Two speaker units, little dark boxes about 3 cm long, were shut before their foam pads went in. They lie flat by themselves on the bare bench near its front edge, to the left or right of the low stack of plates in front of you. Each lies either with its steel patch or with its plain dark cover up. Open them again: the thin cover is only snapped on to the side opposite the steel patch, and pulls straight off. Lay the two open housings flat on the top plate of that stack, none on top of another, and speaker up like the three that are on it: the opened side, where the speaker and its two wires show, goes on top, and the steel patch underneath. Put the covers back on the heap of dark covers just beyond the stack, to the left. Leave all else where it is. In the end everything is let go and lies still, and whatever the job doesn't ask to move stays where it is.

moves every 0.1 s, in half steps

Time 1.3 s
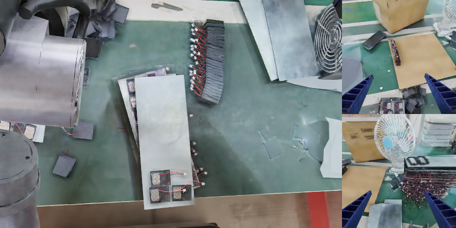C575 R595631328481529594598500520104e625620200 L489630324510558581599498490103e481625217

R493500489489498509500 L505510484496512506494
R488498477479498518500 L509520467489522513494
R483488467470496528492 L508532446482534521485e415480481
R475488458461496535492 L515538435480544527487e401472482
R477486456459496535490 L514546427478546528481
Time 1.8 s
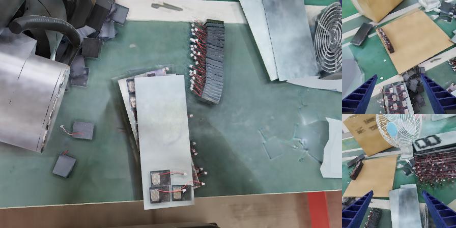C575 R590631319469548582594529519096e630619205 L492638312521570568592511462084e467622214

R477486456459494535494e543486547 L520544427478548526487
R479488456459494535491e541484545 L515542429480548529482
R479488456457496535494 L515542429480548529487
R479490456457496537491 L518544427478548526481e441462514
R479490458457496537494 L517544429478548526487e440458525
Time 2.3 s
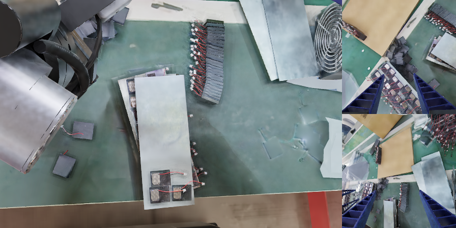C575 R582629306445561557576565504083e638616216 L497649294525587542562519424056e453615216

R481494458457496535491 L515548431478548528486
R479492458457496537494 L515552433478548528492
R479494456455496537491 L513556437478548528500e470468546
R479494456455496537494 L509558438478548528500e474464554
R477494456455496537491 L504562442478548528500
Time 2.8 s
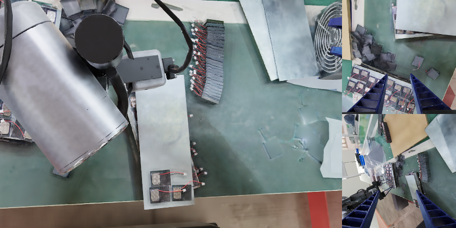C575 R575627293422556528551583477070e638615220 L500663277514598515519512403046e446607225

R475494456455496539494 L506566446476548528500
R473494454455496539492e507496488 L505558458480538523500e510488553
R473494454455496539494e509494485 L502548468485530519500e504482550
R476498450453496537491 L496538478493518512500
R474496450453496537494 L499532482498506504500
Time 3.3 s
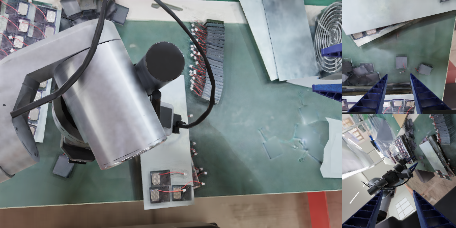C575 R568624281405532506523580444058e638616217 L500675269500600500491500400045e448605235

R474496452453494539492 L501518488
R474496452453494539494e492504477 L500508494e489480515
R477498460462496531493e500500478 Le484474523
R483502465468496524500 L496500502
R488500477479498516500
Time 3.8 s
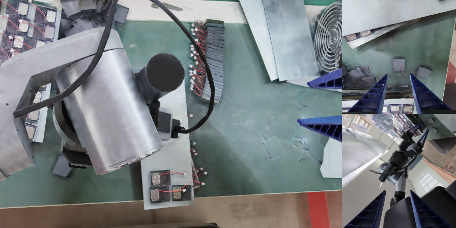C575 R563622270400504496506561421049e635618213 L500677267500600500491500400045e447603237

R491500483485498511500
R497500492492500505500e508496497 Le491484511
R498502496e510494499 Le491484511
hold
hold
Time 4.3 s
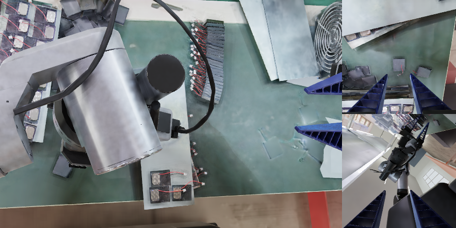C575 R562622269400500496504557418049e635617212 L500677267500600500491500400045e446602238

hold
L502504498
L506508498
L510508499
L508504501e499490514
L506506500500500498495e497486516
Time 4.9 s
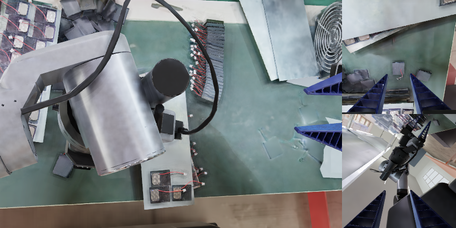C575 R562622269400500496504557418049e635617211 L502678267500600500492500400045e447602239

L504508500500500500495
L506510498
L506506500
L504508500500500500495
L504510500500500500495e499492510
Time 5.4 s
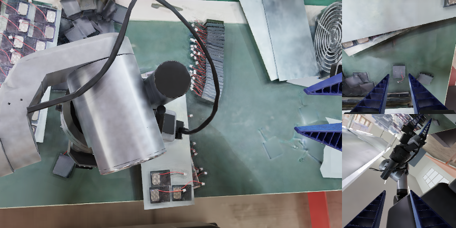C575 R562622269400500496504557418049e635617211 L503680267500600500492500400038e448602240

L506512498e499492512
L502506500
L500504500
L498504500
L498504500
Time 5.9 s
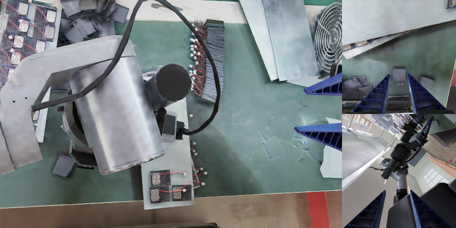C575 R562622269400500496504557418049e635617211 L503682267500600500492500400037e448601242

L496506500
L496506500
L496506498
L496506500
L496506500
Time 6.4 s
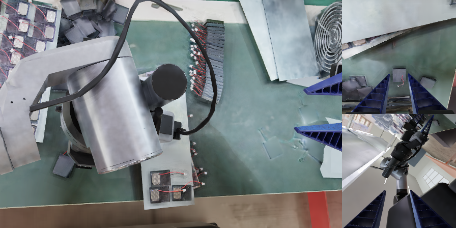C575 R562622269400500496504557418049e635617211 L502683267500600500492500400037e448601241

L494506500
L494506498
L496506498
L500500500
hold
L500498500
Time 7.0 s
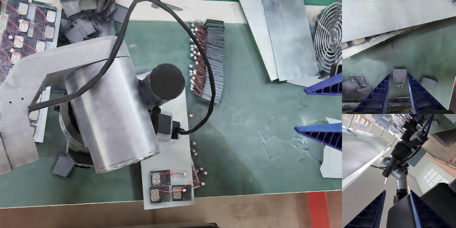C575 R562622269400500496504557418049e635617211 L502684268500600500491500400036e447601241

hold
hold
L502496500
L500496500500500498495
L500498500500500498495
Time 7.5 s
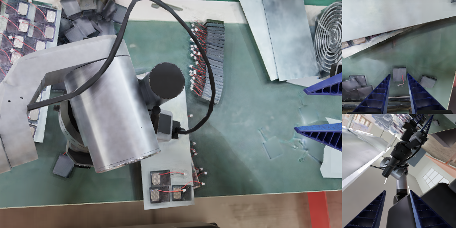C575 R562622269400500496504557418049e635617211 L502683268500600500492500400033e447601241

L500498500500500500491
L502500498500500500491
L502500498500500500491
L502500500500500500491
L500500500500500500491
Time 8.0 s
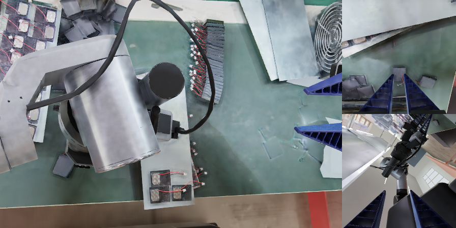C575 R562622269400500496504557418049e635617211 L502683268500600500492500400022e447601241

L500500500500500500491
L500500500500500500495
L500500500500500500495
L500500500500500500495
L500500500500500500505
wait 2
R496500500 L502472500498498496500
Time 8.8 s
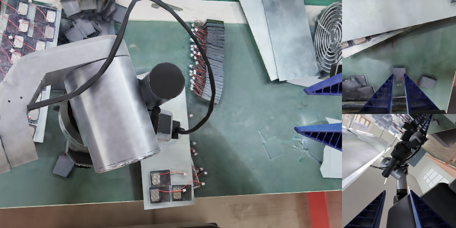C575 R562622269400501496504557418049e635617211 L502682267501600499492499400022e446600241

R492502501 L504446500496496494500
R486504499 L512430507490486475500
R484504499 L520426504479476458500
R482504499e504498504 L519426510475470454500
R482506501e506498506 L527430508476468452500
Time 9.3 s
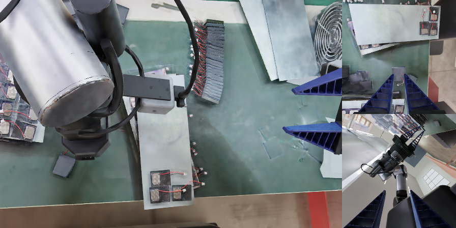C575 R558624269400500496503557418049e634618211 L508664266533593485506482402022e438591237

R482506499 L531436508475468454500
R482506499 L534438507475470454500
R482504499 L540440507475470454500
R482504501 L542444505473468454500
R482504501 L548448506474468452500
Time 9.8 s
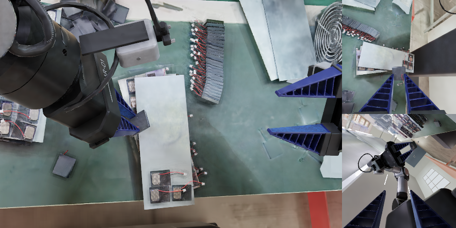C575 R554625268400501496504557418049e633618212 L520648267573565480517454413022e435592229

R482504501 L550452506474470452500
R482506501 L554452504474470452500
R482506501 L556454504473470454500
R482506501 L556454502473470454500
R482504501 L554454504474470452500e545562439
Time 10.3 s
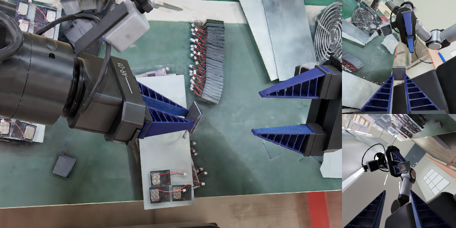C575 R550627268400501496504557418049e630620212 L535634267597523492511428432022e440602218

R484504499 L544462503477476460500e546554443
R488502499 L536470503482480469500
R492502501 L524480504488484479500
R494500502 L516488499491490485500
R496500502 L508492501497496492500
